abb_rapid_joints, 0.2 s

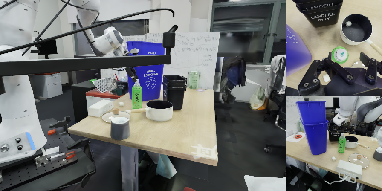R joints -12 19 29 -117 -51 136 -85, 635 94 206, 33 -35 -87, -71 -71 2, 80. Camera -32 -777 434, 61 74 -29, 77 -64 1
MoveAbsJ [-12.2,18.5,28.5,-116.9,-51.2,135.8,-85.4], vmax, fine, tool0;
g_MoveTo 79.7;

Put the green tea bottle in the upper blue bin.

MoveAbsJ [-12.0,20.4,28.3,-115.2,-51.5,136.7,-85.6], vmax, fine, tool0;
g_MoveTo 39.5;
